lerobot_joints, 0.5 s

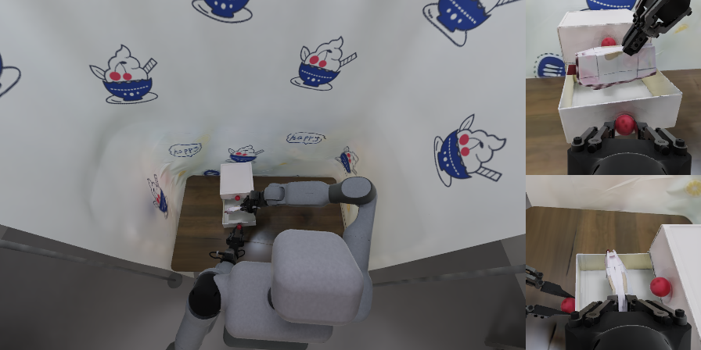R joints 38 76 -94 96 81 -22 -11, 409 190 188, 4 57 -82, 99 7 9, 12. L joints 109 -70 -22 -127 -12 14 -15, 322 191 122, 88 -7 -47, -7 -100 0, 29. Camera -10 60 1362, 47 2 -88, 6 -100 2
{"right_j1.pos": 38.2, "right_j2.pos": 76.4, "right_j3.pos": -93.8, "right_j4.pos": 96.1, "right_j5.pos": 81.4, "right_j6.pos": -22.0, "right_j7.pos": -10.6, "right_grip.pos": 13, "left_j1.pos": 109.4, "left_j2.pos": -69.7, "left_j3.pos": -22.3, "left_j4.pos": -127.3, "left_j5.pos": -11.7, "left_j6.pos": 14.3, "left_j7.pos": -15.2, "left_grip.pos": 32}

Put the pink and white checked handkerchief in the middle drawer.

{"right_j1.pos": 29.6, "right_j2.pos": 78.6, "right_j3.pos": -94.7, "right_j4.pos": 90.1, "right_j5.pos": 77.3, "right_j6.pos": -20.6, "right_j7.pos": -11.1, "right_grip.pos": 0, "left_j1.pos": 109.4, "left_j2.pos": -69.7, "left_j3.pos": -22.3, "left_j4.pos": -127.3, "left_j5.pos": -11.7, "left_j6.pos": 14.3, "left_j7.pos": -15.2, "left_grip.pos": 20}
